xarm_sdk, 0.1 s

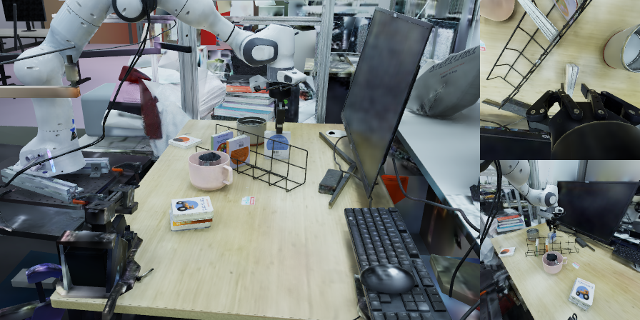R 681 234 110, 0 0 -100, -17 99 0, 47. Camera 807 -1153 569, -17 91 -38, 98 18 0
arm.set_servo_cartesian([681.4, 233.9, 110.2, -179.8, -0.3, -170.3])
arm.set_gripper_position(455)

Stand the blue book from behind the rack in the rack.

arm.set_servo_cartesian([678.7, 232.5, 90.4, -179.8, -0.3, -171.7])
arm.set_gripper_position(453)
